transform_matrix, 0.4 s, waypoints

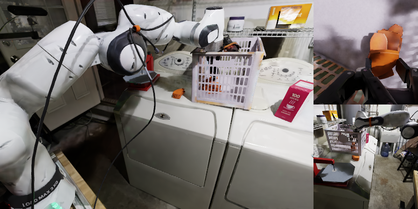R 854 -138 120, 29 0 -96, -77 -59 -23, 44. Camera 44 -455 449, 62 58 -52, 67 -75 -4
matrix: 0.569 -0.770 0.288 0.854 -0.804 -0.594 -0.001 -0.138 0.172 -0.231 -0.958 0.120; gripper: 0.044

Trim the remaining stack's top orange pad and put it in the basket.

matrix: 0.556 -0.776 0.297 0.854 -0.812 -0.584 -0.007 -0.138 0.179 -0.237 -0.955 0.120; gripper: 0.010
